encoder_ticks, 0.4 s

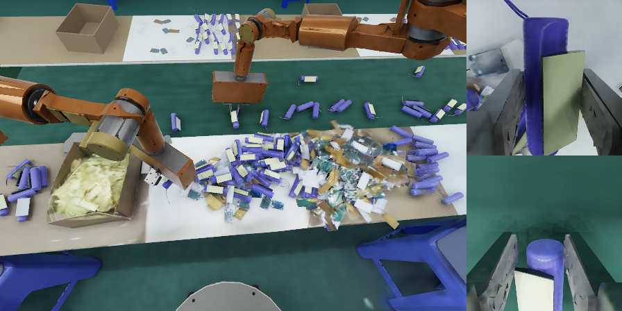R joints 22 84 -14 -38 105 68 48, 791 -77 21, 0 8 -100, -2 -100 -8, 22. L joints -18 71 -5 -110 -79 90 113, 536 115 80, 0 0 -100, 64 77 0, 24. Base. Head -6 62. Camera 297 -5 623, 47 -8 -88, -9 -100 4
2304,3003,1885,1615,3240,2825,2592,22,1845,2858,1995,801,1154,3070,3329,24,0,0,2048,1979,2751

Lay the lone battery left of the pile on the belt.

2299,3005,1885,1619,3239,2822,2590,11,1845,2858,1995,801,1154,3070,3329,17,0,0,2048,1980,2751
